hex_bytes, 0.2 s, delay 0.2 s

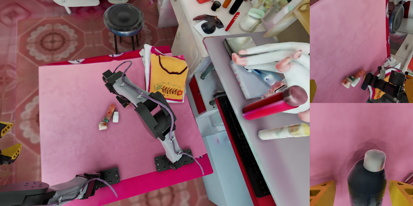R -44 756 272, 27 96 9, 76 -27 60, 55. L -449 572 49, 22 65 73, 11 -75 65, 93. Camera 776, 10 94 32, 99 -11 0

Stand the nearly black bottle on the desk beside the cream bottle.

7F58107C68047F4800FFF800800800800800800000
